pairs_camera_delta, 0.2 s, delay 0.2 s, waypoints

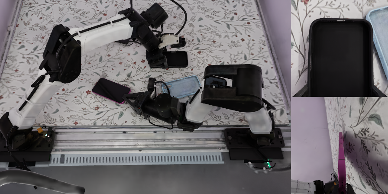R -68 4 827, -86 -32 40, 20 51 84, 8. L 75 -150 898, 52 41 75, -1 88 -48, 75. Camera 798, 2 -42 -91

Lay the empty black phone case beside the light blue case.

R: position x=+3 y=+3 z=+3 rotation rx=-0.2 ry=+1.0 rz=-0.6 grip=-8 | L: position x=-5 y=-1 z=+31 rotation rx=+3.1 ry=-3.9 rz=-0.5 grip=-14
